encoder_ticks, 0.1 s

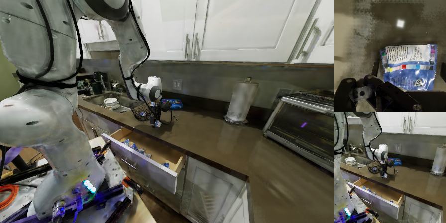R joints -18 18 28 -142 -20 157 -90, 460 104 6, -1 -1 -100, -88 -47 1, 88. Camera 50 -421 448, 63 63 -45, 71 -70 1
1845,2250,2363,435,1819,3834,1021,88

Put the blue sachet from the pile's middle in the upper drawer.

1849,2254,2360,437,1817,3837,1024,88
